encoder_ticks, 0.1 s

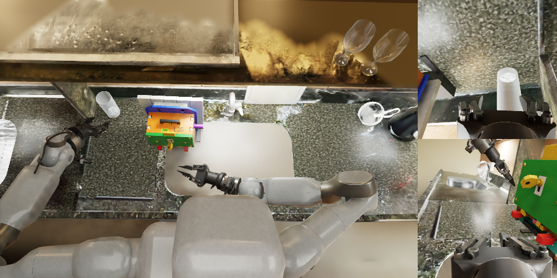R joints 1 35 -86 120 39 13 13, 319 100 80, 31 92 -26, 95 -27 17, 18. L joints -30 5 77 -107 100 -27 -3, 506 430 131, 68 -19 -71, 26 96 0, 68. Camera 50 -5 1217, 33 -1 -94, 1 -100 1
2057,2451,1065,3416,2496,2192,2198,18,1711,2106,2923,827,3185,1736,2010,68

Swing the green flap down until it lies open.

2057,2451,1065,3416,2496,2192,2198,19,1707,2055,2921,878,3170,1735,2010,76
